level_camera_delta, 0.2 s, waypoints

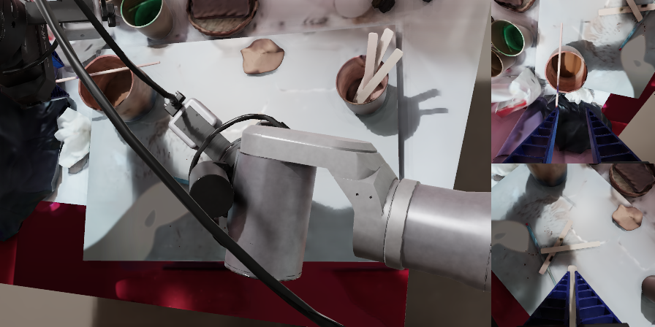R -195 776 154, -36 87 33, 67 0 74, 9. L -415 696 252, 0 100 0, 22 0 -98, 40. Camera 859, -24 95 18, 97 25 0

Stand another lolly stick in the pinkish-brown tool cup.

R519484517507514507491 L500500500500500500501
